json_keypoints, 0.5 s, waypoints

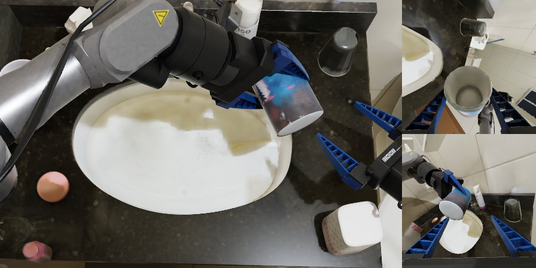R 413 -216 169, 67 72 -17, 64 -68 -35, 100. L 461 -122 183, -2 -75 -66, 28 -64 71, 79. Camera 129 -3 984, 31 1 -95, 2 -100 0
{"right": {"points": [332.1, -302.2, 189.9, 374.0, -174.6, 190.5, 451.2, -256.5, 148.0]}, "left": {"points": [463.7, -32.4, 262.6, 474.6, -154.1, 218.5, 446.7, -90.5, 147.7]}}

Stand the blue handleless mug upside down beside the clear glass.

{"right": {"points": [331.9, -302.1, 189.6, 373.6, -174.4, 191.0, 451.2, -256.3, 148.2]}, "left": {"points": [474.6, -41.6, 212.1, 489.9, -164.8, 187.8, 446.3, -132.4, 128.6]}}
